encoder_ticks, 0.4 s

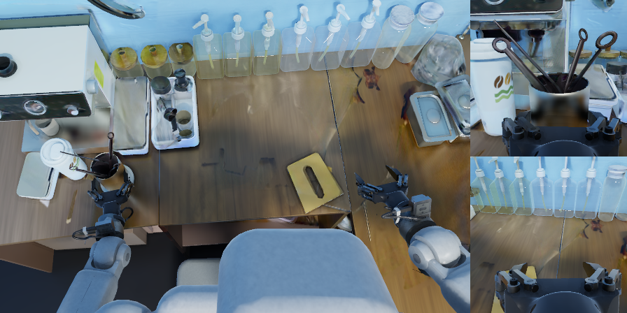R joints 35 -21 -102 129 71 -9 11, 417 -339 220, 79 20 -58, 23 -97 -1, 89. L joints 85 -50 -22 -95 -40 -9 -23, 470 420 78, 94 21 -28, 22 -98 1, 87. Camera 31 17 1312, 37 1 -93, 0 -100 -1
2447,1805,891,3516,2861,1947,2177,89,3011,1481,1800,964,1598,1943,1790,87

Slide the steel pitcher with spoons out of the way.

2447,1805,891,3516,2861,1947,2177,89,3010,1484,1796,962,1601,1939,1787,76
